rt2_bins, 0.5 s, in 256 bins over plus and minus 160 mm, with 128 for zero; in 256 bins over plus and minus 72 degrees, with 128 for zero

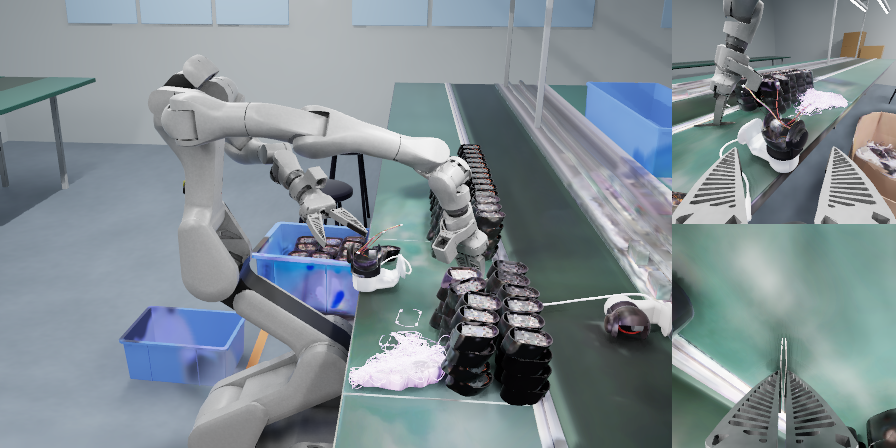R 719 -101 21, 27 32 -91, -77 64 0, 6. L 376 -58 112, 60 -71 -37, -76 -65 0, 119. Camera 530 -1766 776, -10 93 -34, 99 10 0

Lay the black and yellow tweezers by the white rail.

0 128 128 128 128 128 128 209 128 128 128 128 128 128 0
